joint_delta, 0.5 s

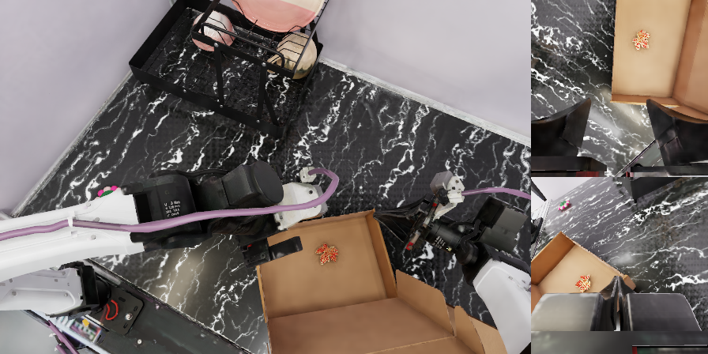R joints 0 118 70 -9 -76 -36, 403 -145 79, 14 97 -20, 92 -20 -34, 0. L joints -45 87 71 -38 3 3, 265 38 155, 39 -45 -80, -75 -66 0, 85. Camera 146 -20 750, 31 17 -94, 45 -89 -1

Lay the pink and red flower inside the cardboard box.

R503510497493524500500 L541411425387509534501
